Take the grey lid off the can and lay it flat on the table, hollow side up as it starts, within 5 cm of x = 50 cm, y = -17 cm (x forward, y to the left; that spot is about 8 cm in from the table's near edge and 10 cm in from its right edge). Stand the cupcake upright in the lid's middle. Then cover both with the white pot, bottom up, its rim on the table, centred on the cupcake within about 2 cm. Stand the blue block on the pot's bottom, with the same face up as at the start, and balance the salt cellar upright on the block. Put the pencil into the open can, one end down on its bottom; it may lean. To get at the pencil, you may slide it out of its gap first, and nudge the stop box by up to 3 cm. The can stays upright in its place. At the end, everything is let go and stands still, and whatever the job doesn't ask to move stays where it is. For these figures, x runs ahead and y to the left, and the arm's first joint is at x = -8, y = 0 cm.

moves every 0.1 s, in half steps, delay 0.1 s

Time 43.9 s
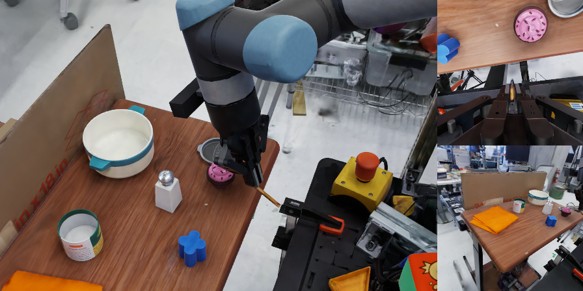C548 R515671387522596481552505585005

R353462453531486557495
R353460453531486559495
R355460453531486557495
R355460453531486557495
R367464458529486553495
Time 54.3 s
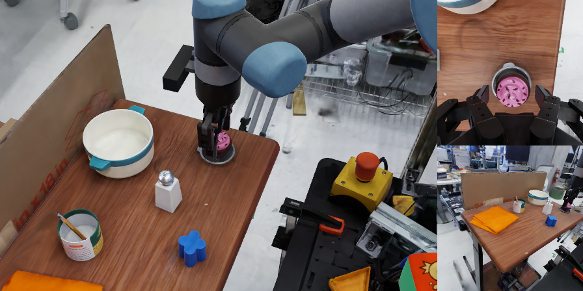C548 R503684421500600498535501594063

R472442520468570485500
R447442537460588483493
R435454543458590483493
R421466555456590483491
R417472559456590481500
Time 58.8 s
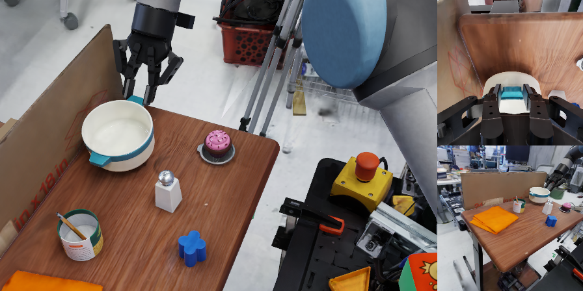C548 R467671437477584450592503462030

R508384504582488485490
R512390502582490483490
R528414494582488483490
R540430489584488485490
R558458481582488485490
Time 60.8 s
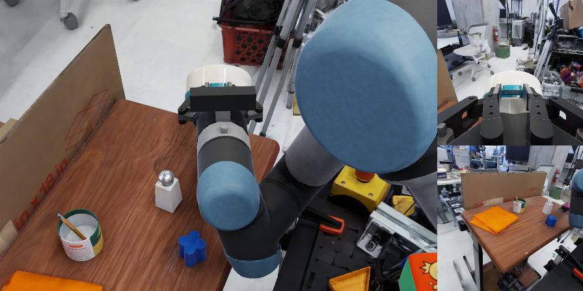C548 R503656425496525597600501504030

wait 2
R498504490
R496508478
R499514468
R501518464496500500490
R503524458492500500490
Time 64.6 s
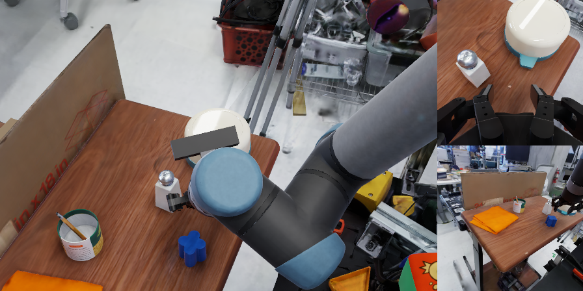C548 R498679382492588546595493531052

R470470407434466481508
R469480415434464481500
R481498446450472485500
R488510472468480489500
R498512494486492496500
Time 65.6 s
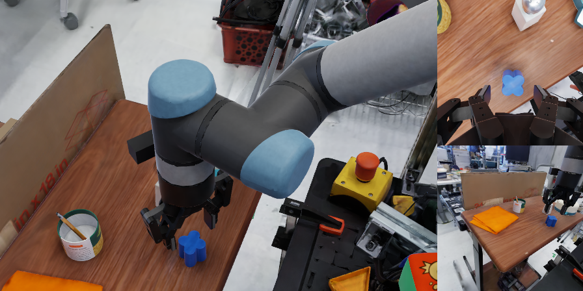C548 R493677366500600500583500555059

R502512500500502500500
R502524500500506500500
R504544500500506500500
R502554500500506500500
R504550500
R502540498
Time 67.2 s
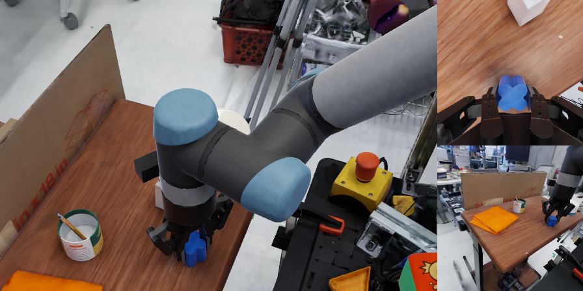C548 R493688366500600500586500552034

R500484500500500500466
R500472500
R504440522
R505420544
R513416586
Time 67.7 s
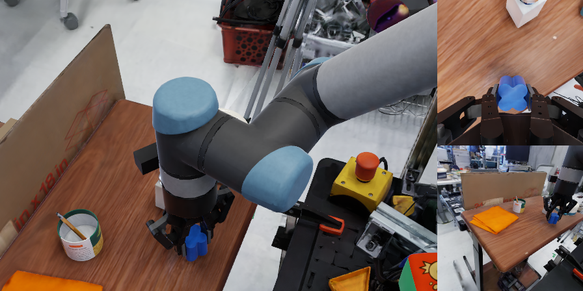C548 R494682368500600500586500552034

R518432612
R522452636
R522462640
R524474642
R526480640
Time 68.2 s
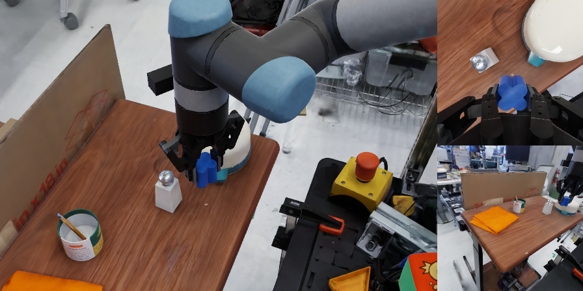C548 R498669394500600500586500552034

R524484630
R520486620
R515496586
R509504556
R504506522
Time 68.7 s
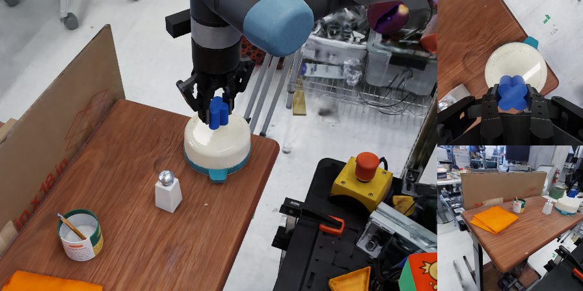C548 R503666420500600500586500552034

R502504510
R500502502
hold
hold
R500504502
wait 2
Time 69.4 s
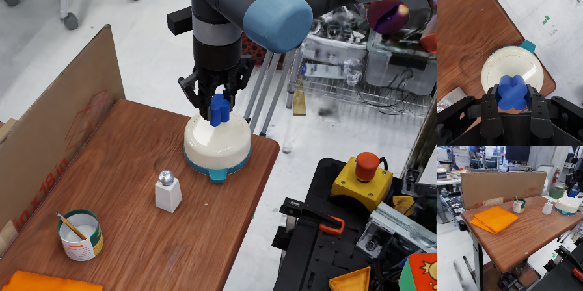C548 R503666422500600500586500552034

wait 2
R500510504
R500518506
R500526506
R502528502
R502526500
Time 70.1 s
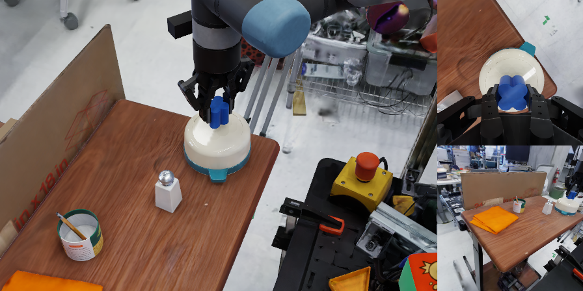C548 R503670423500600500586500552034

R502522498
R502512498
R502508496
R502504496
R502504496
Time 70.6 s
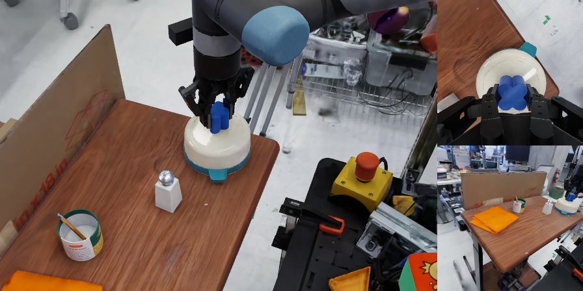C548 R503672423500600500586500552034

R500502498500500500518
R500502498500500500518
R500502500500500500518
R500502498500500500512
hold
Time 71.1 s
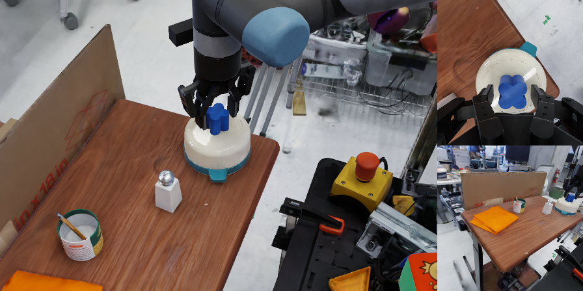C548 R503673423500600500586500552052

hold
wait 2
R500482500
R500466500
R496434498500498500500
R494414494500496500500
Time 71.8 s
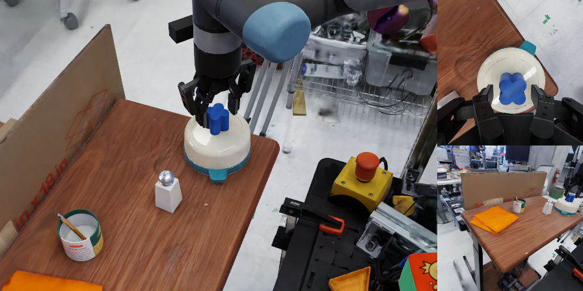C548 R503670423500600500586500552052

R475432468502482500500
R459466443502470502500
R434506409502452502500
R424518393500444500500
R420528387500442500500
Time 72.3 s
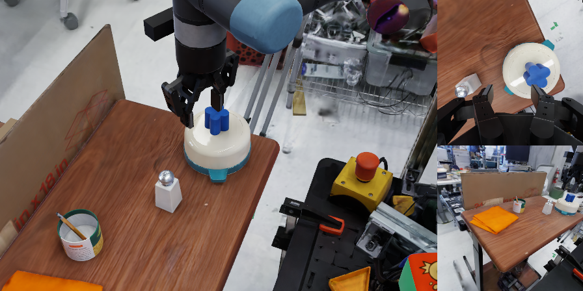C548 R495662411500600500573500569052

R428528397500446500500
R451526429502462500500
R469522453502476500500
R490514482500492500500
R496508492
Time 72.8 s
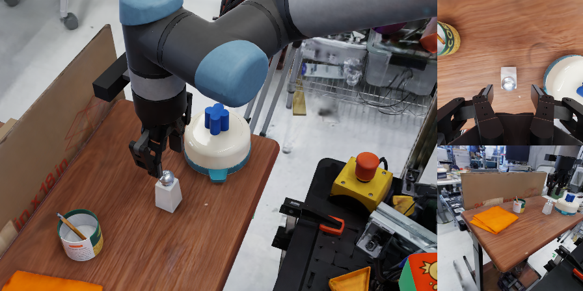C548 R483667393499600501547500588052

hold
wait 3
R500512500500498500500
R502524498500496500500
R502546498
R502560498
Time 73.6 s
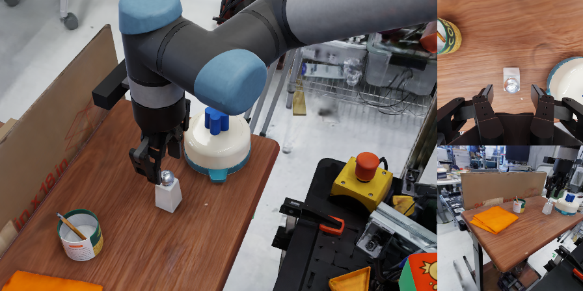C548 R482670393499600500545500589052

R500562500
R500556500
R500542500
R502534498
R502518498
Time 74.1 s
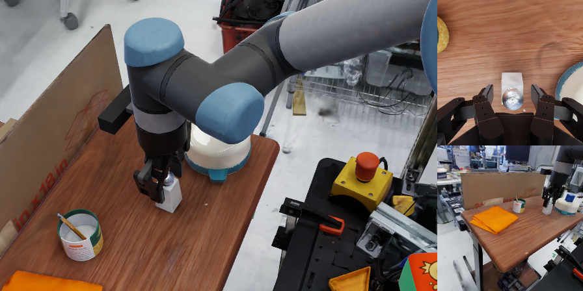C548 R482682393499600500545500589052

R502508500
hold
hold
R500500500500498500460
R500500500500498500460
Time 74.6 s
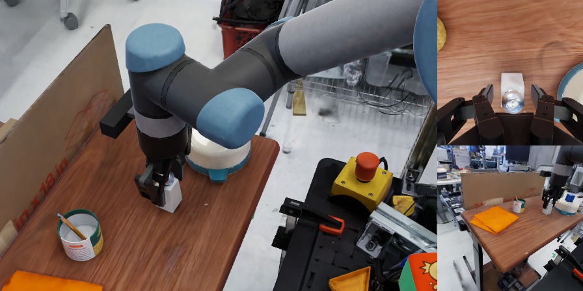C548 R483684392499600500545500589051

R500500500500500500460
R500500500500500500465
R500498500500500500471
R500498500500500500471
R500486500500500500471
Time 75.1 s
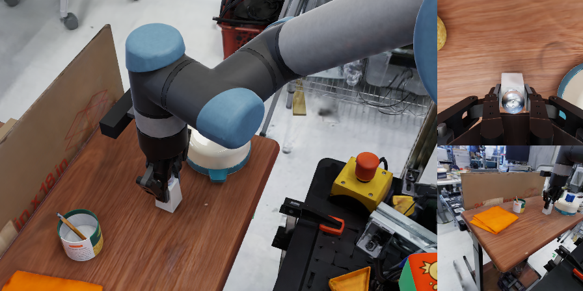C548 R483684392499600500545500590029

R500472500
R506438508
R510414518
R527396546
R541396569
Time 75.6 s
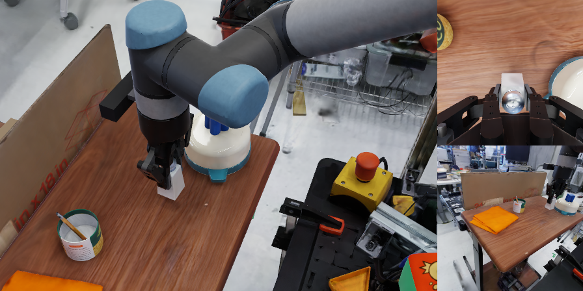C548 R484674394500600499544501590029

R556404591
R560414597
R560432593
R555440585
R537460559
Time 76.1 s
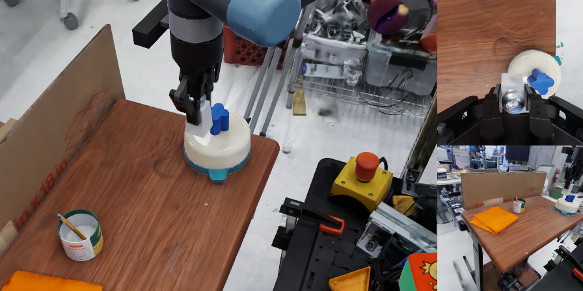C548 R497656413500600499545501590029

R523472540
R510486518
R504488510
R498490502
R498490502
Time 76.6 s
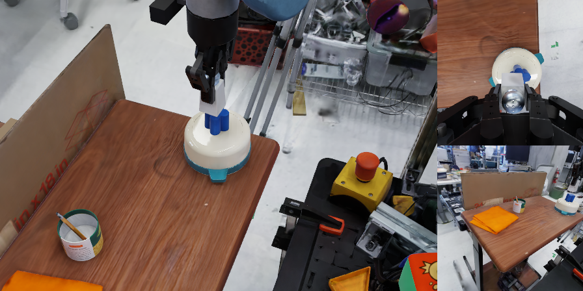C548 R501653420500600499544501590029

R498492502
R500496500
hold
hold
hold
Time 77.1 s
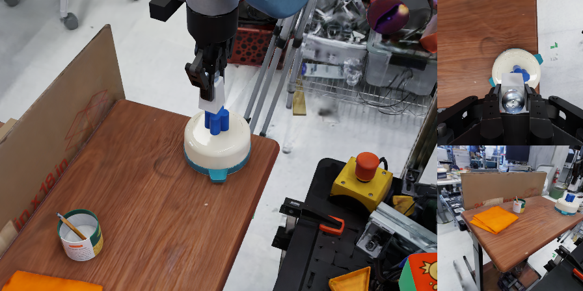C548 R501652420499600500544500590029

hold
R504508508
R510516514
R512528518
R512534516
R506534510
R504528502
R502520498
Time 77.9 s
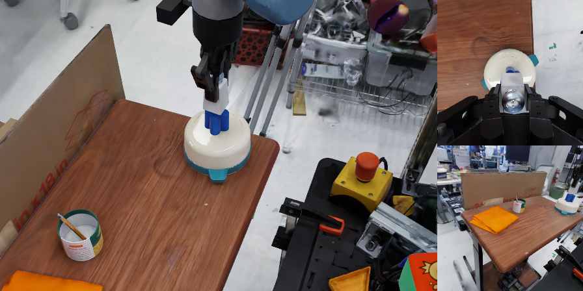C548 R503657424499600501544500590029

R502514498
R502510498
R502510498
R500506500500500498523
R498504500500500498523
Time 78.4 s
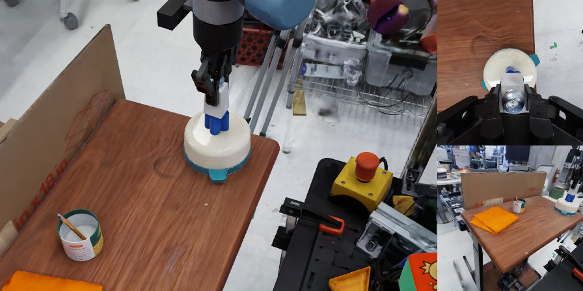C548 R503658423499600500544500590029

R500500500500500500523
R500500500500500500515
hold
hold
hold
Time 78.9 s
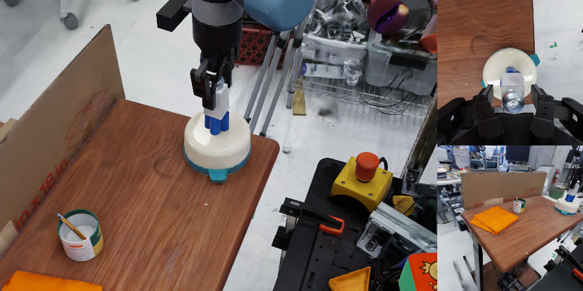C548 R503658423500600500544500590052

hold
R500488500
R500476500
R500444500500500500509
R500420500500500500509
R498402500500500500515
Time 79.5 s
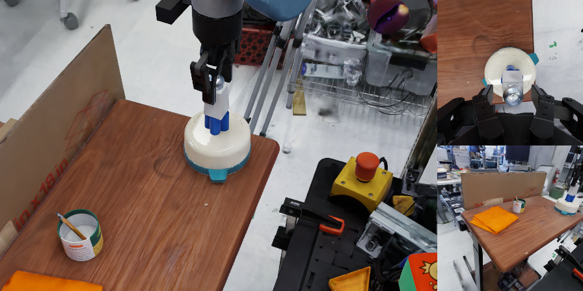C548 R503651423500600500544500590061

R498402502502500502507
R498424502502500502509
R500446500
R500476500
R500486500
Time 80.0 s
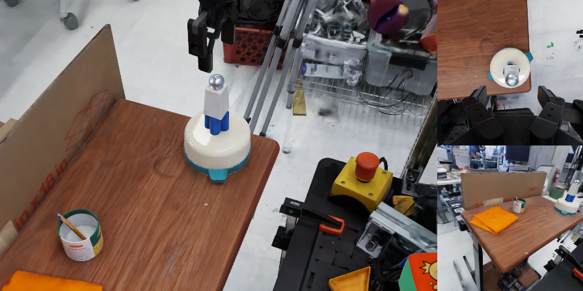C548 R503637423500600500544500590070

R500494502
R500494500
R500496500
hold
hold
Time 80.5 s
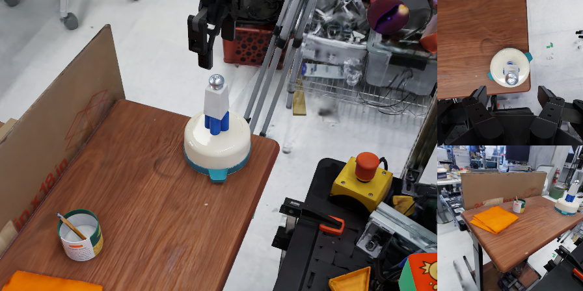C548 R503636423499600500544500590070

hold
hold
hold
hold
hold
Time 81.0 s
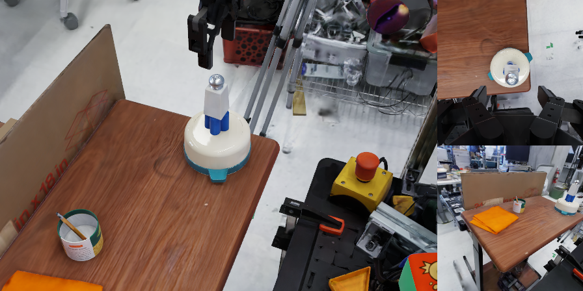C548 R503636423499600500544500590070

hold
hold
hold
hold
hold
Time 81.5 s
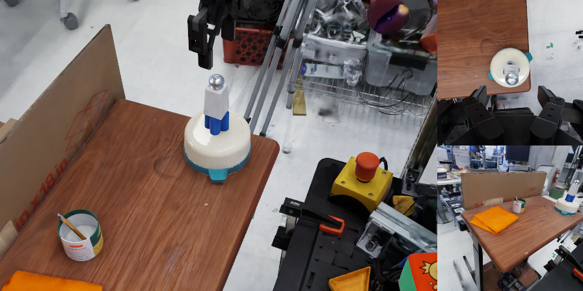C548 R503636423499600500544500590070

hold
hold
hold
hold
hold
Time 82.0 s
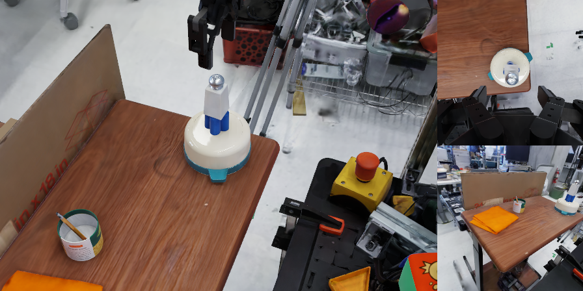C548 R503636423499600500544500590070

done
